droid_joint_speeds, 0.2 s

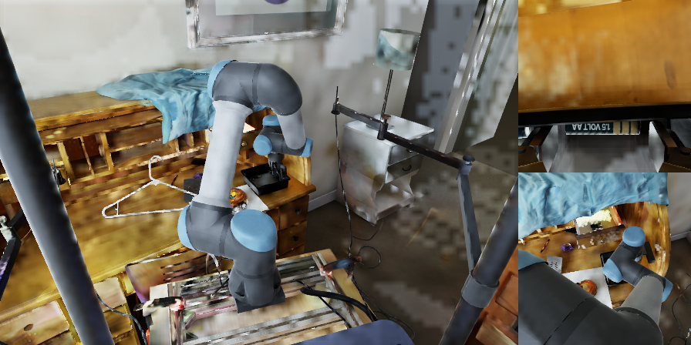R joints -215 -54 103 -145 -96 46, 577 -269 29, 2 -14 -99, -99 -16 1, 60. Camera -622 163 816, 83 -23 -51, -27 -96 0

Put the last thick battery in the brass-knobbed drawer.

[-0.01, -0.01, 0.02, -0.03, 0.02, 0.00, 0.77]
